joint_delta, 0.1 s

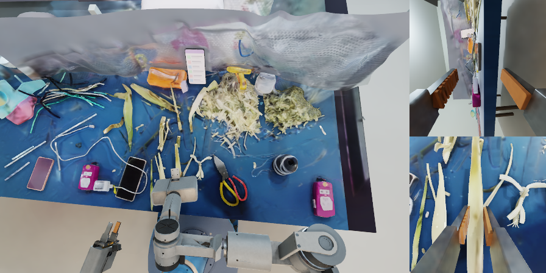R joints -23 104 -77 -143 -82 -97, 391 18 56, 49 15 -86, 18 -98 -6, 17. L joints 103 45 -94 103 87 -40, 189 253 15, 98 -18 -8, -8 1 -100, 54. Camera 339 -148 800, 27 10 -96, 8 -99 -9

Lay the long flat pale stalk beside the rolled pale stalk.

R467525481471468523483 L500500500500500500501
